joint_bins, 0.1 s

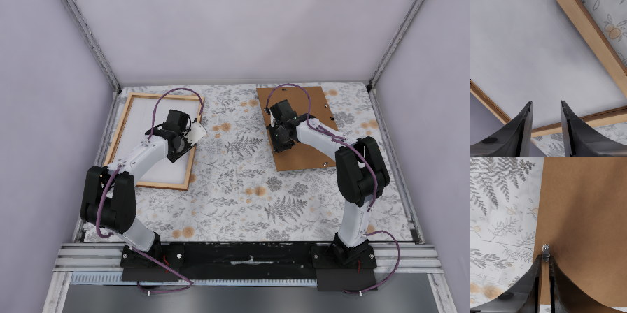R joints 25 110 78 -33 1 10, 378 -114 58, 37 18 -91, 30 -95 -7, 7. L joints -16 91 61 -34 -13 38, 348 269 91, 46 9 -88, -68 -61 -42, 29. Camera -158 19 959, 49 2 -87, 1 -100 -2

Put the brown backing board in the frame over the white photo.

133 134 137 126 131 139 0 110 126 125 129 117 128 105
